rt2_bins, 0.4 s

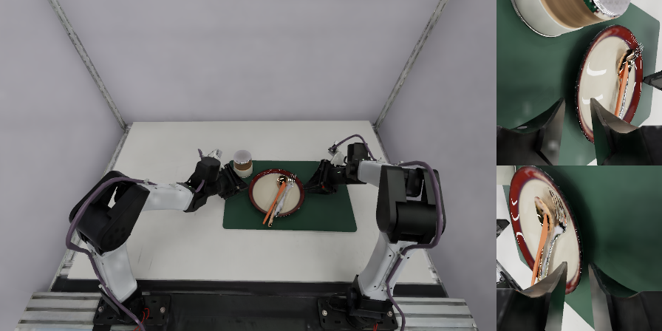R 381 -223 47, 39 65 -65, -1 -70 -71, 27. L 383 13 52, 65 -53 -54, 1 -71 70, 27. Camera -114 -34 796, 62 3 -78, 2 -100 -2

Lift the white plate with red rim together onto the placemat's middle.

0 128 135 121 127 127 128 180 128 121 119 128 128 128 177
